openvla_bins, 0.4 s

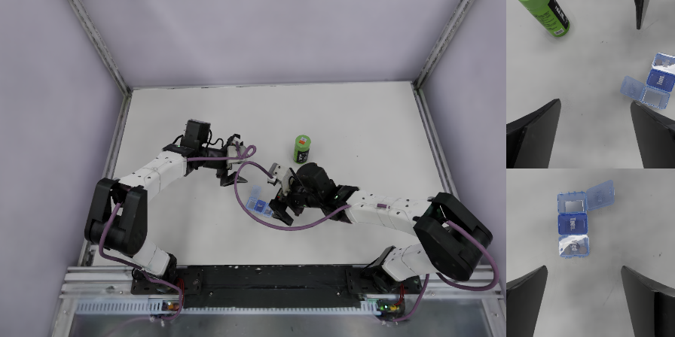R 80 104 959, -68 5 73, 44 -77 46, 80. L -23 -3 964, 89 14 43, -1 96 -29, 76. Camera 955, -4 -49 -87

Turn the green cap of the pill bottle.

141 95 126 121 144 122 237 131 122 119 142 135 114 223
